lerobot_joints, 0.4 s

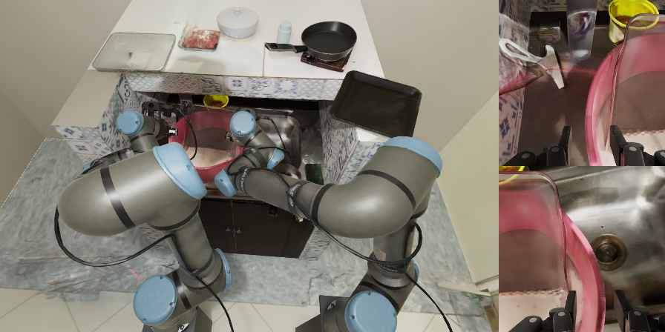R joints -39 -112 -101 -36 70 56, 600 97 151, 49 2 -87, -13 -99 -10, 40. L joints -57 -101 -120 -19 68 29, 618 401 165, 60 -8 -80, -6 -100 5, 40. Camera -106 32 1018, 57 3 -82, 7 -100 1
{"right_j1.pos": -39.0, "right_j2.pos": -112.5, "right_j3.pos": -100.8, "right_j4.pos": -36.2, "right_j5.pos": 70.1, "right_j6.pos": 55.6, "right_grip.pos": 46, "left_j1.pos": -57.2, "left_j2.pos": -101.1, "left_j3.pos": -120.4, "left_j4.pos": -19.3, "left_j5.pos": 68.3, "left_j6.pos": 29.3, "left_grip.pos": 46}

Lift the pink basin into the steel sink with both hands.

{"right_j1.pos": -39.5, "right_j2.pos": -114.1, "right_j3.pos": -100.6, "right_j4.pos": -34.5, "right_j5.pos": 70.3, "right_j6.pos": 55.1, "right_grip.pos": 46, "left_j1.pos": -57.9, "left_j2.pos": -103.5, "left_j3.pos": -119.9, "left_j4.pos": -17.2, "left_j5.pos": 68.8, "left_j6.pos": 28.6, "left_grip.pos": 46}
